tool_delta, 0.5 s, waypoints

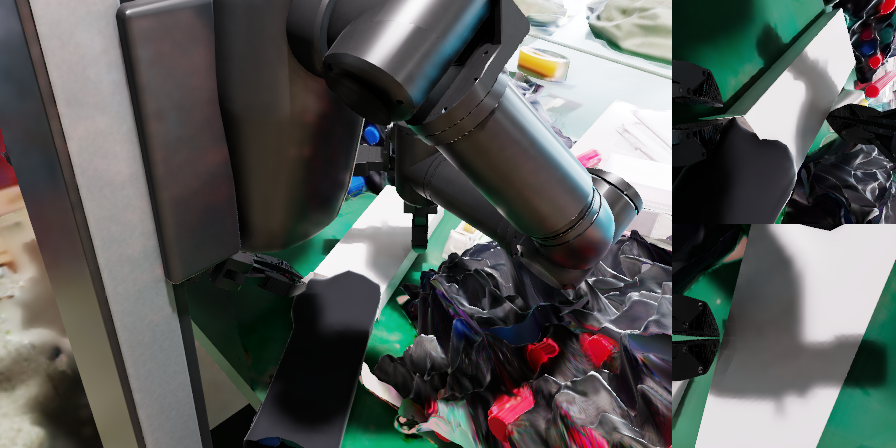R 147 674 908, 7 98 18, 12 -19 98, 0. L -60 695 837, 78 55 29, 36 -2 -93, 13. Camera 716, 0 57 82, 100 0 0

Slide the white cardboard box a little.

R509507501499501496500 L500501497498500500501
